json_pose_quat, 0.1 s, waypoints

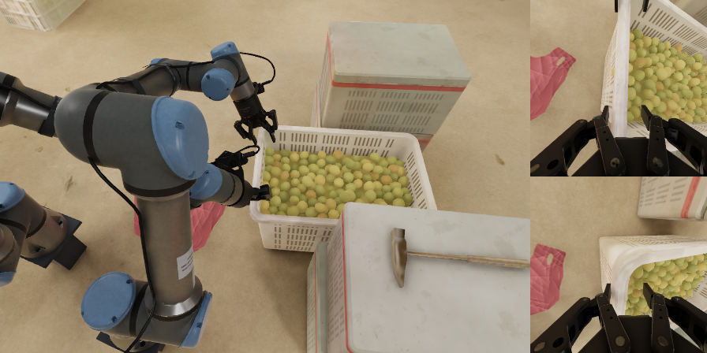R 615 -196 285, -3 -47 -88, 51 -76 39, 56. L 418 -304 291, 51 -10 -86, 52 -76 39, 56. Camera 42 -585 1073, 48 32 -82, 56 -83 0
{"right": {"position": [0.615, -0.196, 0.285], "rotation": [0.230, 0.936, 0.255, -0.080], "gripper": 0.056}, "left": {"position": [0.418, -0.304, 0.291], "rotation": [0.135, 0.909, 0.320, 0.232], "gripper": 0.056}}

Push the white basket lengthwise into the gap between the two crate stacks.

{"right": {"rotation": [0.232, 0.935, 0.255, -0.081]}, "left": {"position": [0.418, -0.305, 0.289], "rotation": [0.139, 0.909, 0.317, 0.232]}}
